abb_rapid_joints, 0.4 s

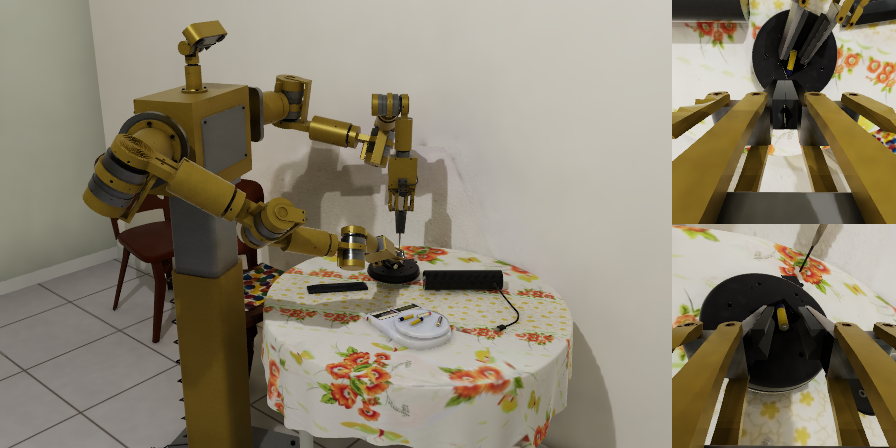R joints -35 102 36 -20 97 39 -101, 454 233 53, 8 83 -55, 94 13 33, 25. L joints 9 71 -29 -81 -76 115 -2, 456 280 151, 0 1 -100, -94 -34 0, 0. Camera 929 -1620 875, -32 88 -34, 94 34 0
T_ROB_R: MoveAbsJ [-34.8,101.7,36.0,-19.6,97.1,38.6,-100.6], vmax, fine, tool0;
T_ROB_R: g_MoveTo 24.9;
T_ROB_L: MoveAbsJ [9.5,71.0,-28.8,-80.8,-75.8,115.0,-2.3], vmax, fine, tool0;
T_ROB_L: g_MoveTo 0.3;

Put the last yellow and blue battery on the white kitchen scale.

T_ROB_R: MoveAbsJ [-34.8,101.6,35.6,-20.0,96.6,38.6,-99.4], vmax, fine, tool0;
T_ROB_R: g_MoveTo 12.1;
T_ROB_L: g_MoveTo 0.0;
